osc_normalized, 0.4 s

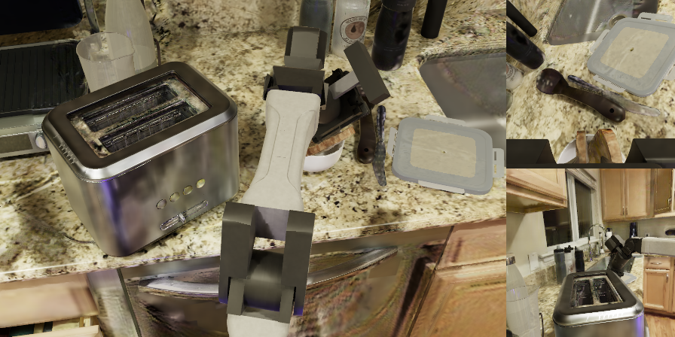R 565 -241 94, 45 -64 -63, -89 -23 -40, 25. Camera -116 -11 711, 69 -10 -71, -15 -99 0

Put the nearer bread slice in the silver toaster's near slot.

[-0.006, -0.002, -0.001, -0.001, -0.004, 0.001, 0.34]
